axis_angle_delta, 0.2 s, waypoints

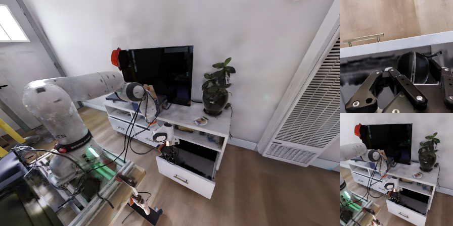R 394 -243 255, -18 -5 -98, 14 99 -8, 60. Camera -98 -589 1121, 72 44 -54, 48 -87 -7

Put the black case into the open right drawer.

position: 1.0 0.2 -4.4; rotation: -0.55 -0.17 0.82 1.2; gripper: 2.0
